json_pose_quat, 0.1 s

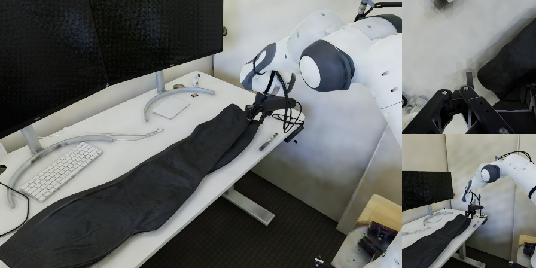R 629 -365 28, 18 2 -98, 43 90 9, 53. Camera 126 520 720, 54 -58 -61, -73 -68 0
{"arm": {"position": [0.629, -0.365, 0.028], "rotation": [0.087, 0.226, 0.970, 0.028], "gripper": 0.053}}

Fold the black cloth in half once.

{"arm": {"position": [0.631, -0.368, 0.017], "rotation": [0.092, 0.212, 0.973, 0.023], "gripper": 0.049}}
